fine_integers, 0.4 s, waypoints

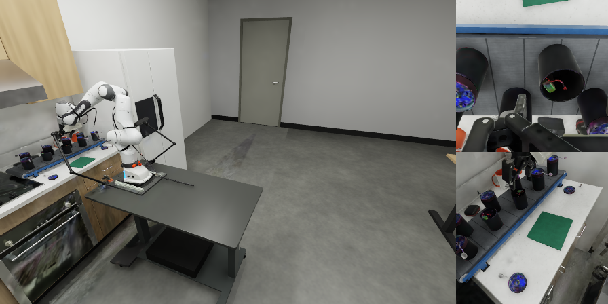R 608 56 357, 33 3 -94, -2 100 2, 83. Camera -1264 1089 1081, 33 -83 -45, -93 -37 0
60818,5628,35678,-288,28060,317,8308

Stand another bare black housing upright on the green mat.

60938,6323,34960,-87,27843,42,8340
